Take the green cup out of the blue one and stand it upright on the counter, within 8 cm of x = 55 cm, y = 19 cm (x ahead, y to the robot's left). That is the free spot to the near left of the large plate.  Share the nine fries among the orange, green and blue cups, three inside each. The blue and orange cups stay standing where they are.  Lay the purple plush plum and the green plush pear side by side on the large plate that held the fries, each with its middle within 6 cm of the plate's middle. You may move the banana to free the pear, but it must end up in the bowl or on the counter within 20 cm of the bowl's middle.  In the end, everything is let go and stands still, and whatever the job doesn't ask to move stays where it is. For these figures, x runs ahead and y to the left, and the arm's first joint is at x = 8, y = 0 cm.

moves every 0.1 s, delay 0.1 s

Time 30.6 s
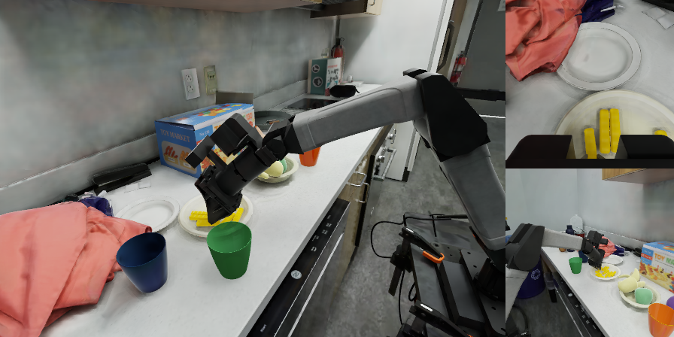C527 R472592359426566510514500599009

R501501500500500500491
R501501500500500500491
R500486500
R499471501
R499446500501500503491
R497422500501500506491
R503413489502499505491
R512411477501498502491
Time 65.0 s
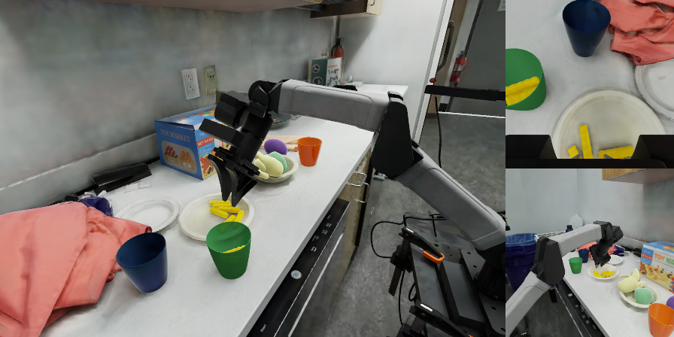C527 R482582362449572454426490567027

R499499496
R500500498
hold
hold
hold
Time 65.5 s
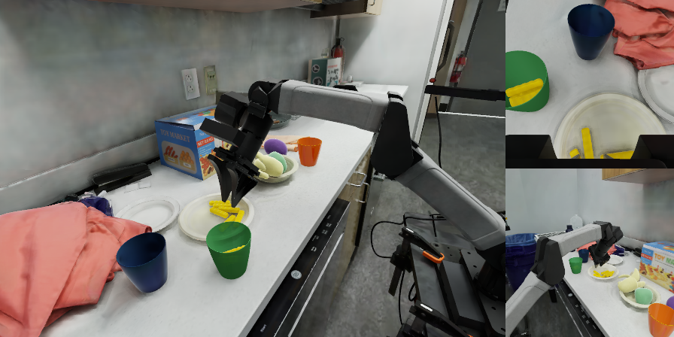C527 R482582361449571452425491565027

R499496500
R498494501
R498494501
R498494502
R498494502
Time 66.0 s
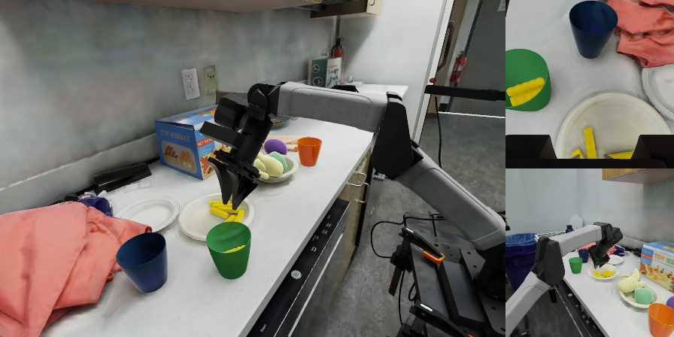C527 R483583360450572451425492565027

R498493501
R499493501
R499493501
R494500494
R489505489500499501500
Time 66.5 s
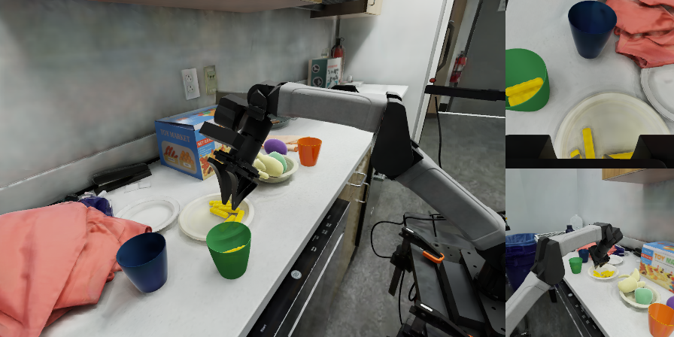C527 R482583360450571451425491565027

R490506488
R490511489
R492515493499501498500
R495517497499502497500
R498518499499502496500
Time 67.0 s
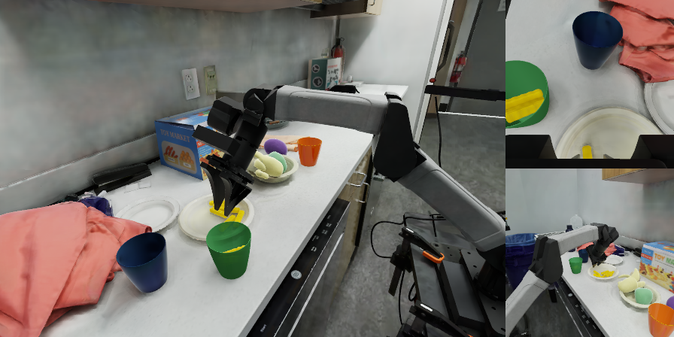C527 R478583355449570450423488562027

R499522500499502495500
R500523500499502494500
R500521500499502494500
R501524501499502494500
R502527501498502493500
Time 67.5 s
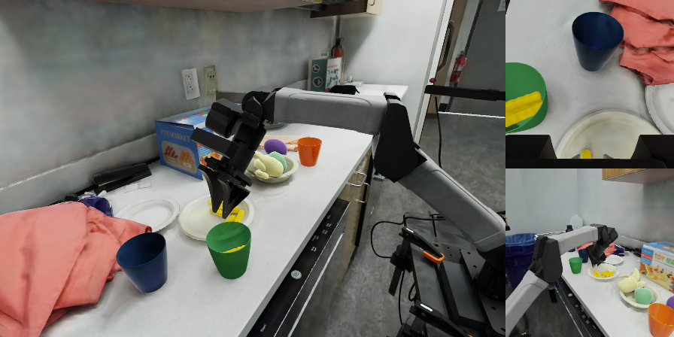C527 R478584355449570450423488562027

R502530502498503493500
R503528502498503493500
R503526502498503493500
R502518503499502495500
R501515503500502496500
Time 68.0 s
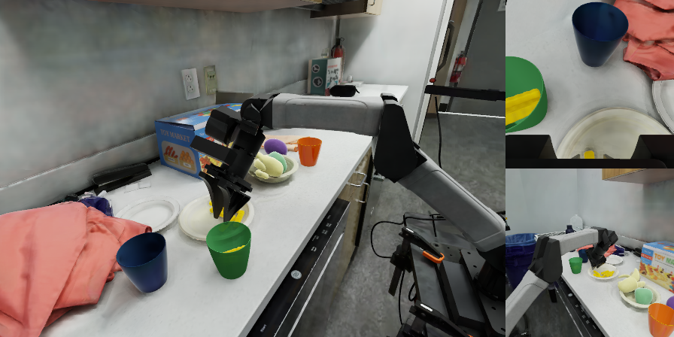C527 R478588354450571449423490563027

R501515503500502495500
R501516503500502495500
R501515503500502496500
R502515502499502496500
R502514502499501496500
R501513501499501497500
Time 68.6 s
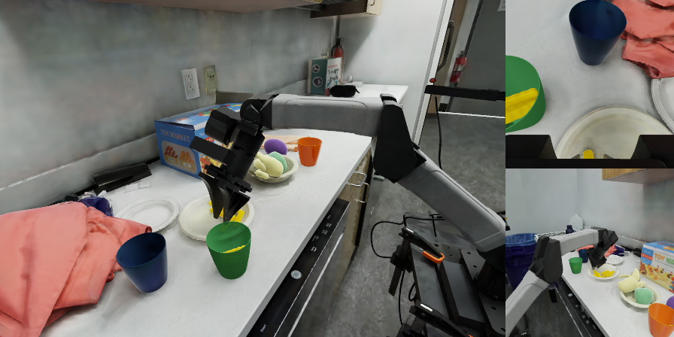C527 R478589355450571450423491564027

R501510501
R501502501
R501498500
R500497500
R500496500
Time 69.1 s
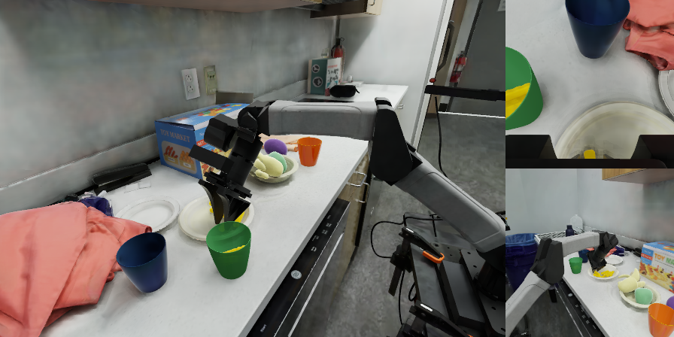C527 R478593355453572450424494564027

R500494500
R500494500
R500494500
R500494500
R500494500
R500494500
R500494500
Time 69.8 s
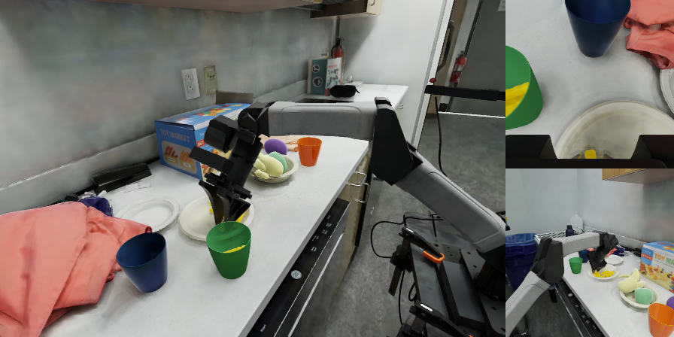C527 R478593355453572450424495564027

R500495500
R500495500
R500495500
R500495500
R500495500500499500473
R500496500500499500473
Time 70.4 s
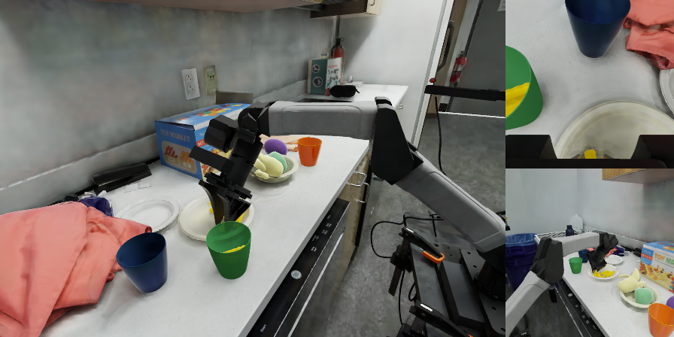C527 R478593355452572450424494564020

R500496500500499500487
R502502499500499499491
R503506498499499498491
R503506498499499498491
R501490500501500501491
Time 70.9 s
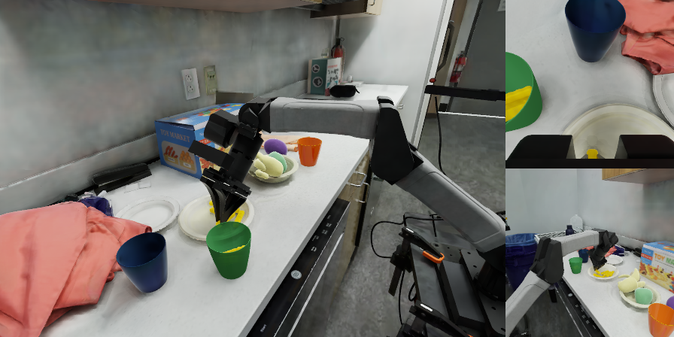C527 R478590355451572451424492564009

R499473500502500505491
R497447500504501512491
R495425500506501518491
R487413489504509522491
R477409479501516524491
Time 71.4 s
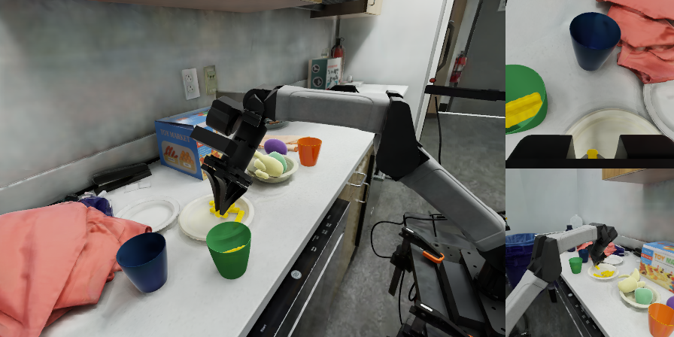C527 R478580355446570452425486564009

R464430467496525520492
R451454459491530516491
R446481459485534510491
R447497463481538506491
R449499469480540505492
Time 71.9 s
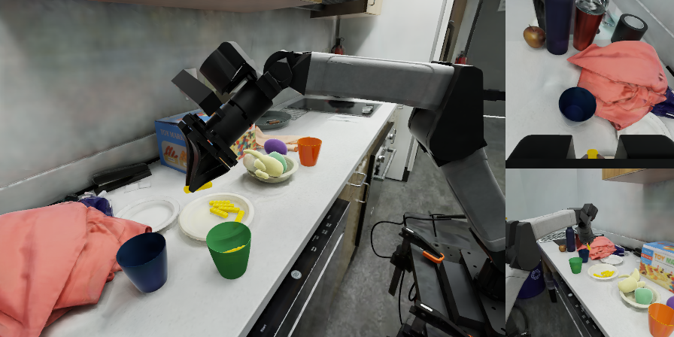C527 R468558338424556466446477581009

R448501472479541506491
R451510475480538504492
R455515478482535503491
R466518488486528501491
R475519496490522500492
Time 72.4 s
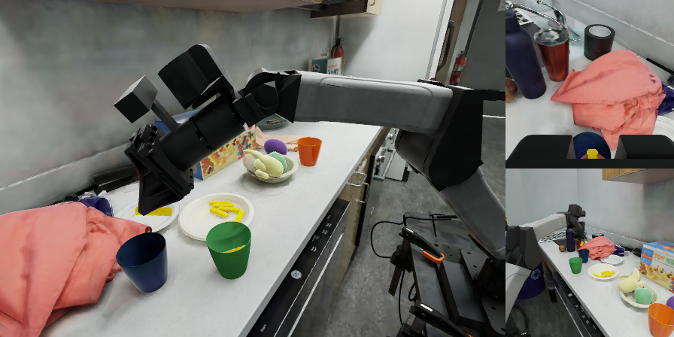C527 R453557323413548487481493598009

R486518503493515498491
R492517505496510498491
R495518505497507497491
R496518503498505497491
R496518502498504497491
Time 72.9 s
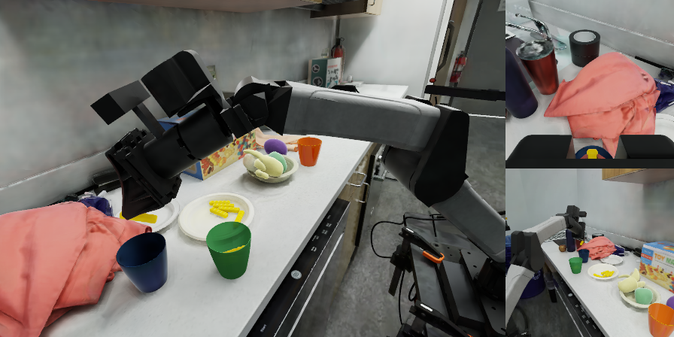C527 R449558322411546495494498600009

R496518502498504497491
R496518501498503497491
R496517500499502497492
R497512499
R499505499
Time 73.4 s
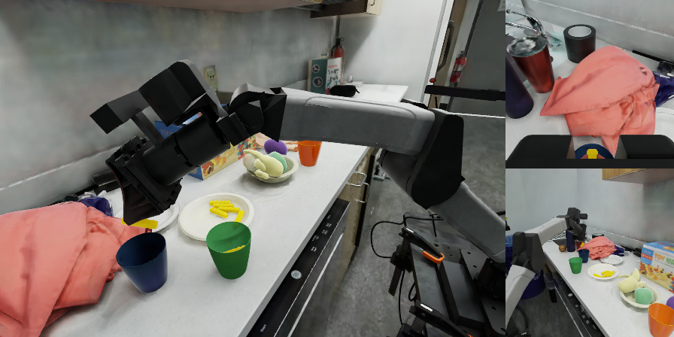C527 R448562323413548498497500600009

R500496499
R501490499
R501490499
R501490499
R501490499
R501491499
R501491499
R501492499
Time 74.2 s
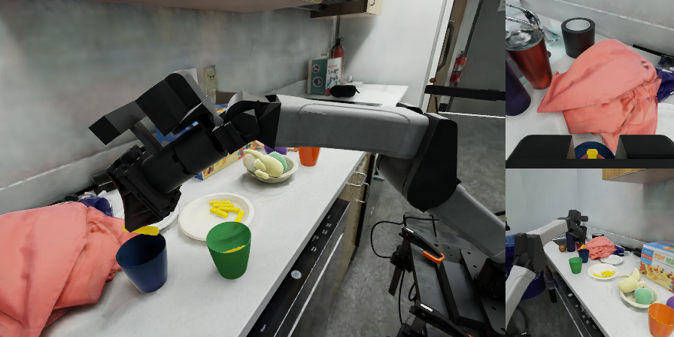C527 R448564323413550498498500600009

R501492499
R501493499
R501494499
R501495499
R501495499
R501496499
R501496499
R495504499500500502492
R489513500500500503492
R487521500
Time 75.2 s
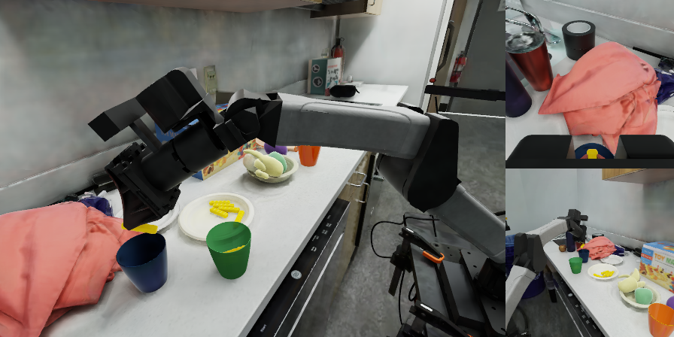C527 R448563323413549498498500600009

R487525500500500501492
R490525500500500500492
R491524500500500500492
R493531500500500498492
R495534501500500496492
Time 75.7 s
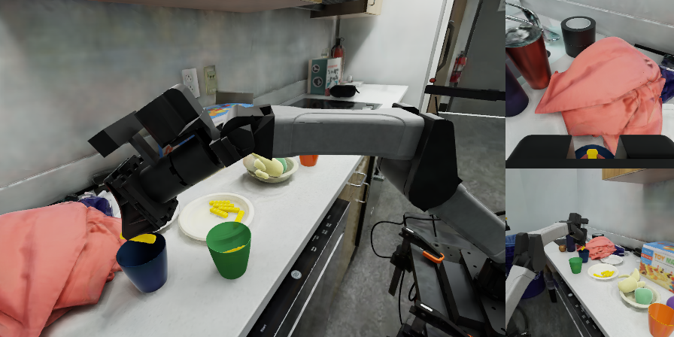C527 R446569323413549498498500600009

R495526501
R494520500
R494520500
R494520501
R494520501500500499514
R494520500500500499514
R495520500500500499513
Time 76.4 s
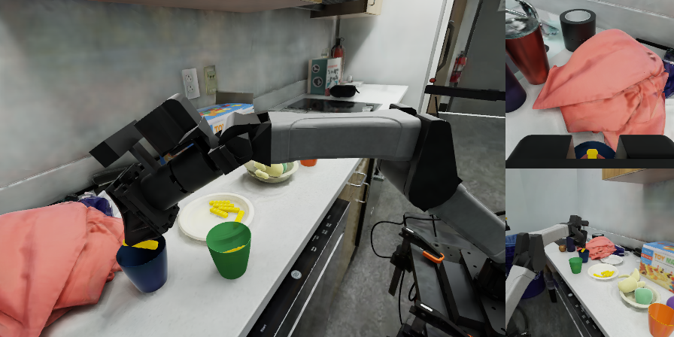C527 R446572323414550498498500600017

R496518500
R497514500
R498509501
R498508501
R499508500
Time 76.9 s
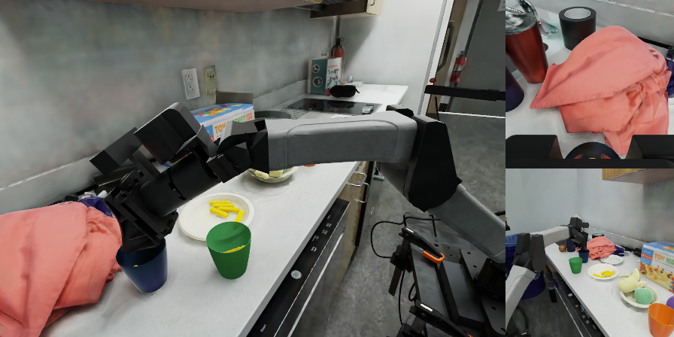C527 R445574323413550498498500600021

R502492500500500500500
R503472501500500503500
R509449509500502506500
R515430517499503509500
R534445537499508501500
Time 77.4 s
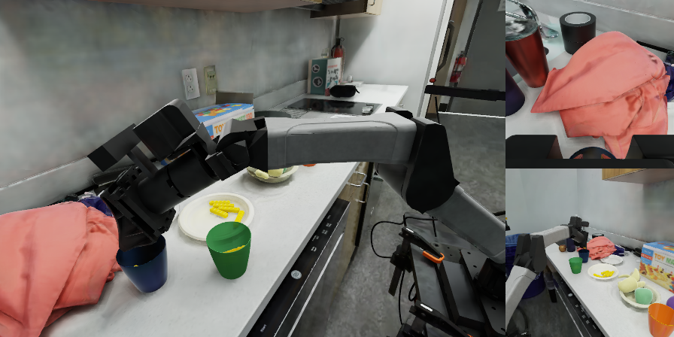C527 R444572323412548498498500600021

R552454554498512495500
R565461569497515490500
R568467575497517488500
R569476571497517486500
R571488563497516484500
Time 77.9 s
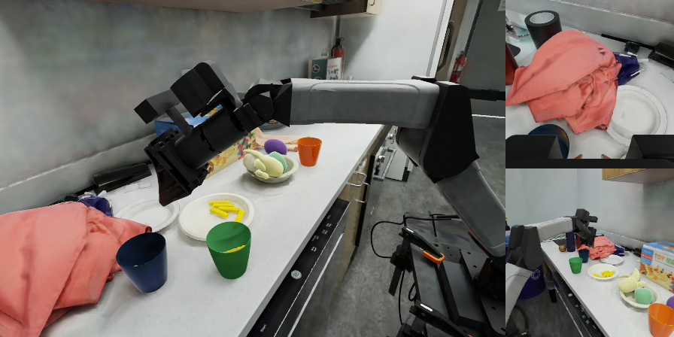C527 R459563344417555510512501599021

R572500556496515481500
R572506553496514480500
R562516541496512482500
R554525531496509483500
R540526516497506487500
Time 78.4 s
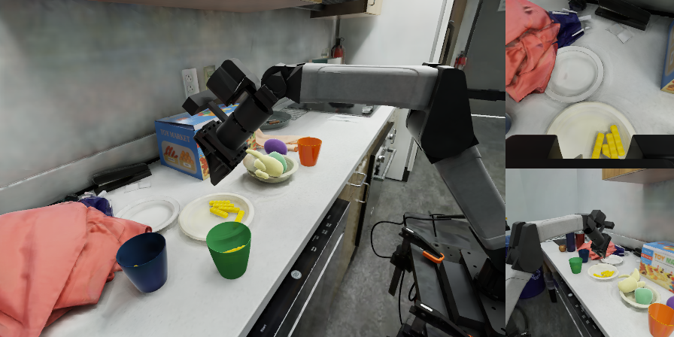C527 R478572368434572520531501595021

R527522506498503491500
R516510500499501495500
R509500501
R504489503502501502500
R504488502502501502500
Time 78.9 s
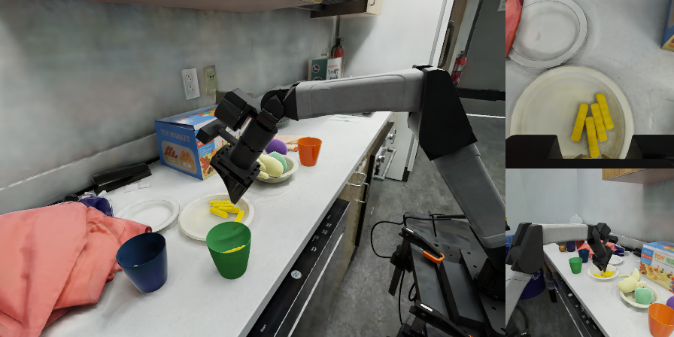C527 R486586370445582519534501594021

R503483503502501503500
R503483503502501503500
R503482503502501503500
R503483503502501503500
R503483503502501503500
R503483503502501503500
R503484502502501503500
R502489501
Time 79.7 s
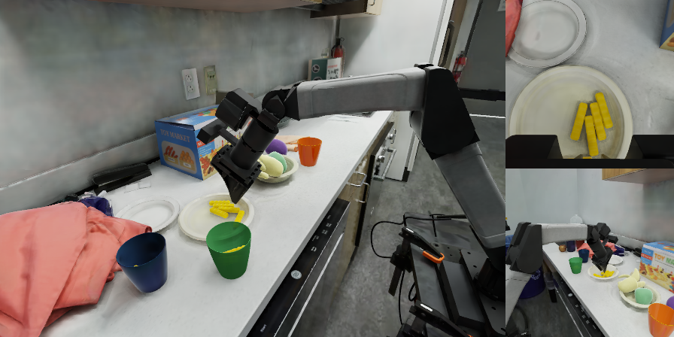C527 R487584370445581520534501594021

R501496501
R500503500
R500506500
R500506500
R499504500
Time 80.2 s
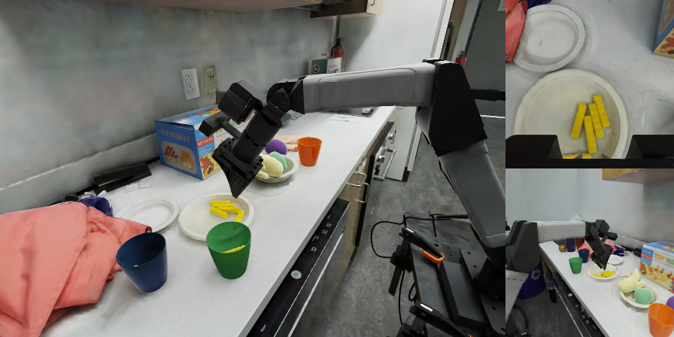C527 R487581370443579521535500594021

R499504500
R499504500
R499504500
R499504500
R499503500
R499503500
R499503500
R499503500
R499503500
R499503500
R496511502500500501500
R493516503
R492520503500500502500
R494522502
R495520501
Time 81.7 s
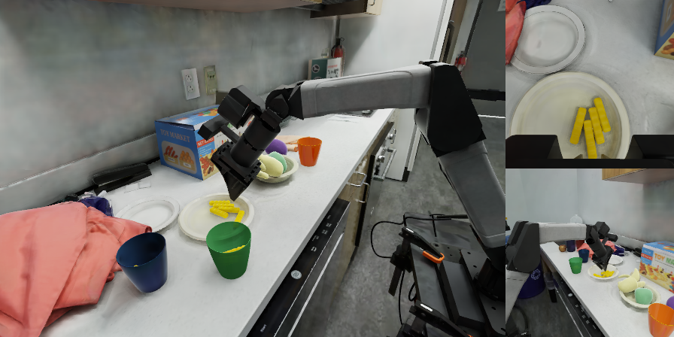C527 R485584371442578521535500594021

R496517500
R496512500
R498512499
R499513499
R501515499
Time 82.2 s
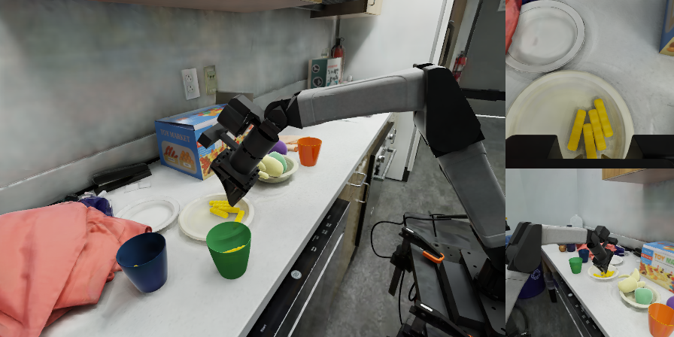C527 R484588371441578522535500594021

R501514499
R501510499
R500507499
R500506499
R501506498
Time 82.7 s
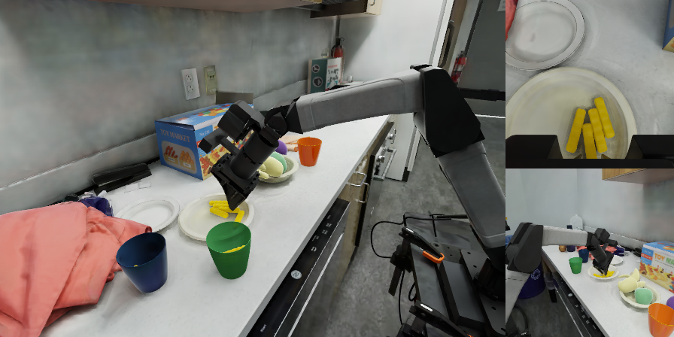C527 R484590371441578522535500594021

R501506499
R502506499
R502505499
R501504498
R500502499
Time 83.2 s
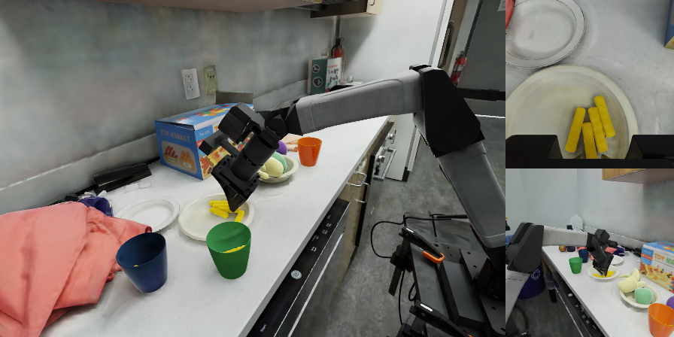C527 R485592371441578522535500594021

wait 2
R500503499
R500505499
R500504499
R500502500
R499500500500500500479
R499499500500500500479
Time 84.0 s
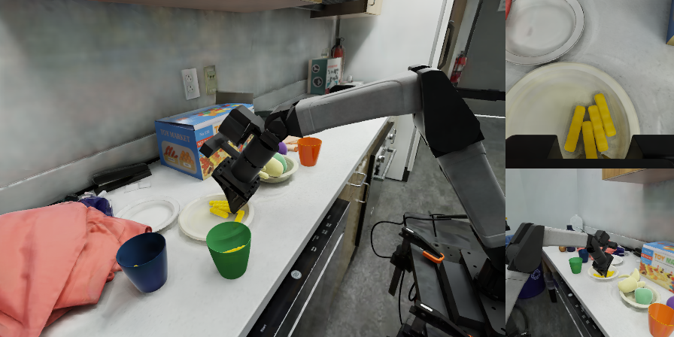C527 R485593371442578521535500594016

R499500500500500500491
R499500500500500500492
R499499500500500500492
hold
R498484500501500502492
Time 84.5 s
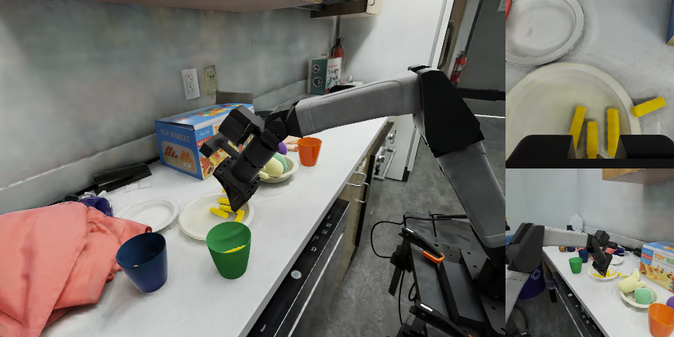C527 R485593371442578521535500594009

R498469501
R498444502502500506492
R500423502503500508492
R513416508503503508492
R526414515502505506492
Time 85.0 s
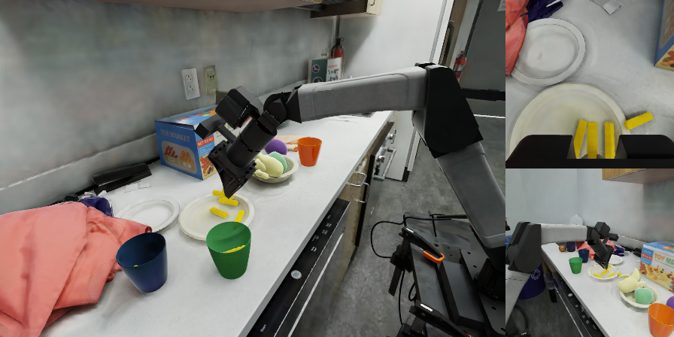C527 R481580372437574523535500594009

R547429529500510503492
R562439541499514501492
R572458547498517498492
R573469548497517497492
R571477545497517497492
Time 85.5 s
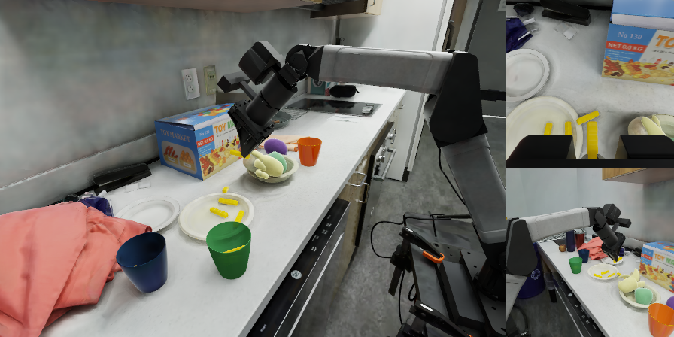C527 R495563389439572534549500587009

R570482542496516496492
R570485540496516496492
R569484539496516496492
R567481538496515497492
R563478538497514498492
